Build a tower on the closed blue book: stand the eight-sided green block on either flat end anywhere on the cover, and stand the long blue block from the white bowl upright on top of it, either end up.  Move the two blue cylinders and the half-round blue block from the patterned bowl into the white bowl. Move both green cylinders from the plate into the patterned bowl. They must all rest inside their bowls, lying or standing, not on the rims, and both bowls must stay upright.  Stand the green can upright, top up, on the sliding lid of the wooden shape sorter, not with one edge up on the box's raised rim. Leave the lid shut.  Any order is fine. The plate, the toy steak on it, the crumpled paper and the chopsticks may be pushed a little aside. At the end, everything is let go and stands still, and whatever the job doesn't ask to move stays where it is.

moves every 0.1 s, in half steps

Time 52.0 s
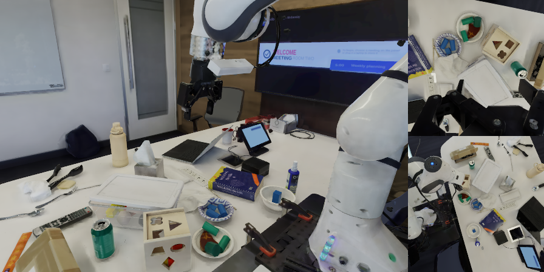C520 R497549412491599511431502428088e602455343

R502524499498492501479
R505548497496484501479
R507574496495474503481
R506590495493468504491
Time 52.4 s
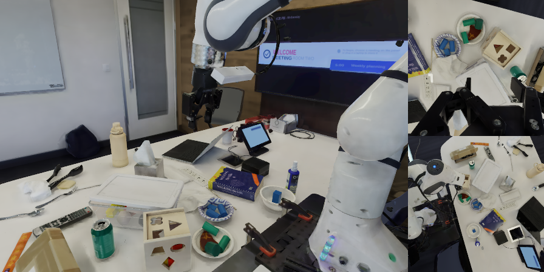C520 R498555411491599510437502423067e602454345

R506596493490464505500
R504596493488462505500
R502594492486458504500
R502594492486456504500
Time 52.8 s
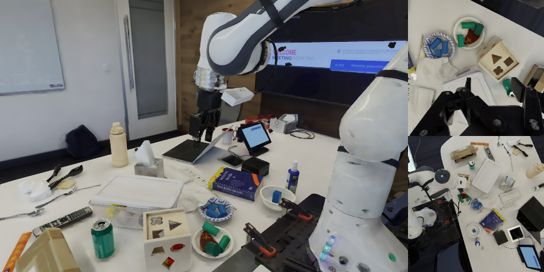C520 R501570410490599502453497412067e598452351

R500596494486454504500
R502596494486452504500
R501598496486450504500
R501598496487450502500
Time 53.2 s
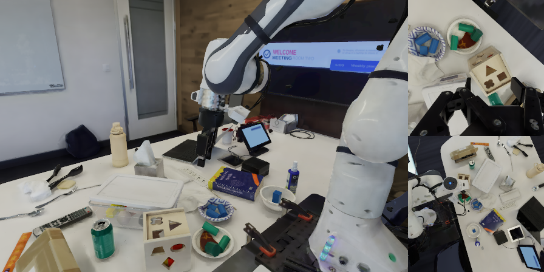C520 R502584409490599492475490404067e589451360

R501598498487450500500
R498598499487448500500
R495596503488448499500
R492596506488448499500
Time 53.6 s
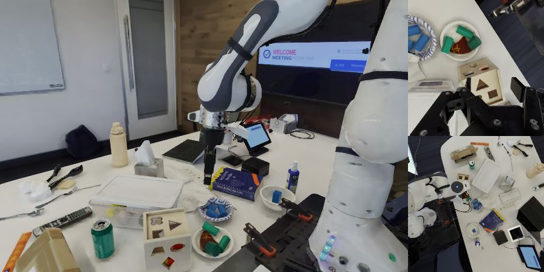C520 R505598407495598483501483401067e577452369

R491598508488450497500
R491600508488450497500
R491604508490450497500
R491604508490452497500
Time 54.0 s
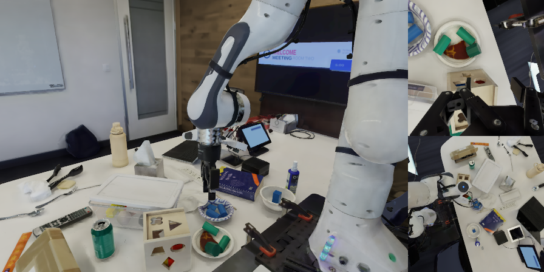C520 R507612406503597477526477406067e563457377

R492604506491454495500
R492604506493456496500
R492604506493458496500
R493606508495458496500
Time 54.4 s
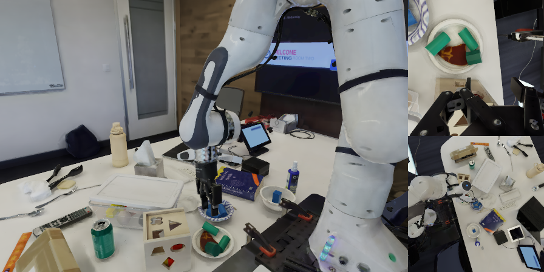C520 R508626405512596474544471415067e549464384

R492576512497470497500
R494572513497472497500
R494562515498476499500
R494560513498476499500
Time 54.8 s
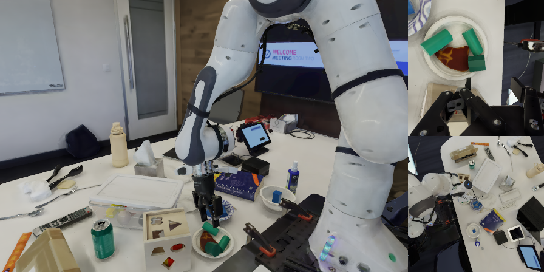C520 R509637404518595474554468422067e541472389

R494544513500482500500
R495540511500486500500
R493534508501490502500
R493530508501492502500
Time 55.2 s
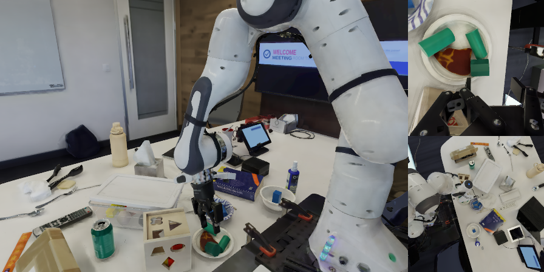C520 R510642404521594474557467425067e537476391

R496528507501492502500
R495526509501494502500
R495524509501494502500
R495522509499494504500
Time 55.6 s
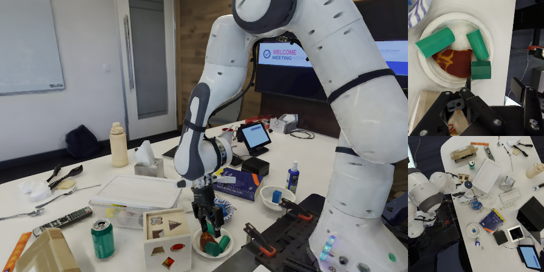C520 R510646404522594474558466426067e534479392

R495522509499494504500
R493516508501494504500
R493512510501494502500
R491506510
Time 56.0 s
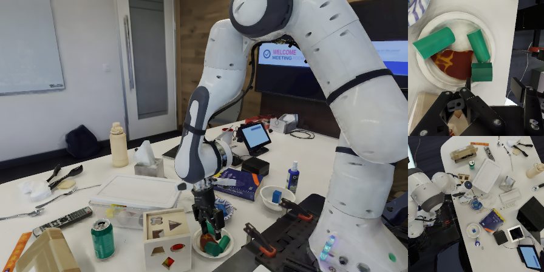C520 R511648403522594474559466427067e533480393

R491504510
R491502510
R493502508
R494502507
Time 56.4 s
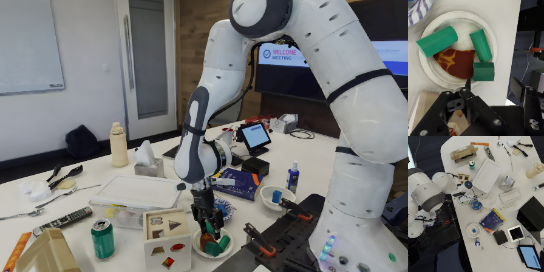C520 R510648404522594475560467428067e533481393

R496502505
R499502504
hold
hold
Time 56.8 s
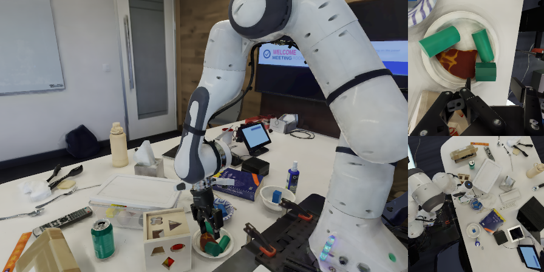C520 R509649405522594475561467428067e533481394

hold
hold
hold
R501514496500500500493
R504526493500500500493
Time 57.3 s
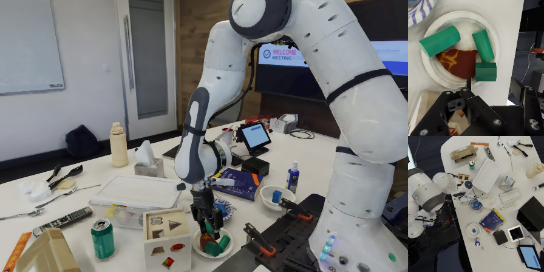C520 R509649404521595475561467428063e533482394

R507536492500498500494
R507538492
R506534493
R504528495
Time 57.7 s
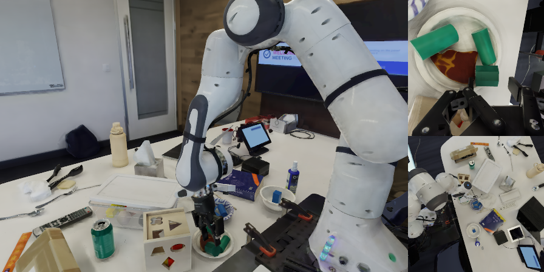C520 R511654403522594476562467429060e531485396

R501522496
R501520496
R501520496
R502516499
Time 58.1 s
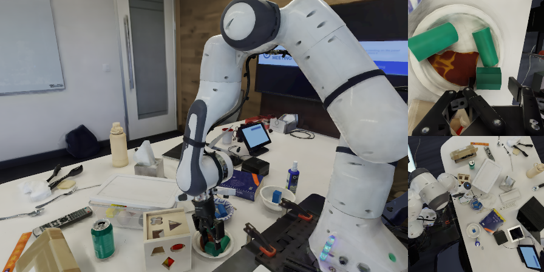C520 R511657402522594476562467429060e530487397

R502510499
R500506500
hold
hold
